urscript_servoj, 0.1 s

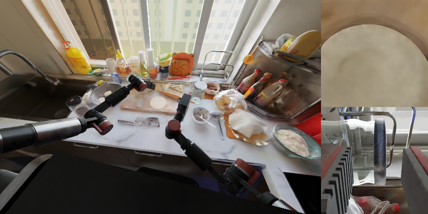R joints 138 -116 -141 -48 -64 70 -7, 632 -57 144, 96 -27 -1, 1 -1 100, 25. L joints -134 -96 121 -52 -2 53 -24, 785 254 36, 67 -10 -74, -15 -99 0, 63. Torso joints 520. Base. Head 12 50. Camera 109 13 625, 63 14 -76, 21 -98 -1
servoj([2.4159, -2.0298, -2.4527, -0.8325, -1.1149, 1.2261, -0.1247]) # right
rq_move(165) # right
servoj([-2.3464, -1.6684, 2.1037, -0.8994, -0.0274, 0.9307, -0.4120]) # left
rq_move(26) # left
set_torso([0.520])
set_base([0.000, 0.000, 0.0000])
set_head([0.2073, 0.8690])

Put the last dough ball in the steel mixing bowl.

rq_move(168) # right
rq_move(45) # left
set_base([0.000, 0.000, -0.0002])
set_head([0.2067, 0.8679])
